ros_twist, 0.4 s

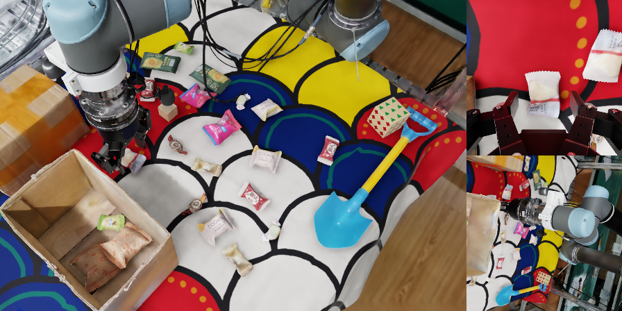R 581 -65 20, 0 0 -100, -99 -12 0, 67. Camera 784 327 744, -41 -28 -87, -62 79 4

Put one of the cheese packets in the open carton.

twist: {linear: {x: 0.000, y: 0.000, z: 0.000}, angular: {x: 0.01, y: -0.01, z: 0.00}}
gripper: {position: 0.041}
